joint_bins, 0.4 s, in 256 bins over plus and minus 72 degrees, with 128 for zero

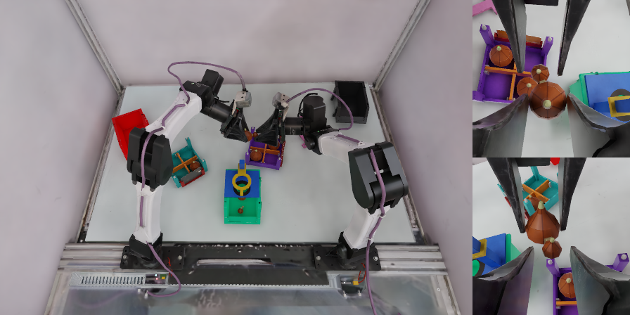R joints 17 104 60 24 -63 -6, 373 -36 176, 14 98 -16, 97 -17 -19, 38. L joints -22 124 111 -60 61 56, 371 7 180, -19 -87 -46, -97 10 21, 39. Camera -174 13 968, 50 3 -87, 1 -100 -3

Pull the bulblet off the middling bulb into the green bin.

128 128 128 128 128 128 117 128 128 128 128 128 128 0
